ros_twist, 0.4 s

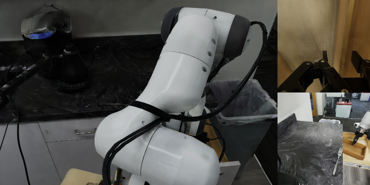R 486 -80 94, 17 0 -98, -2 100 0, 48. Camera -283 -45 976, 75 20 -63, 26 -97 0

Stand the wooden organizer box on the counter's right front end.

twist: {linear: {x: 0.000, y: 0.000, z: 0.001}, angular: {x: 0.00, y: 0.00, z: 0.00}}
gripper: {position: 0.000}
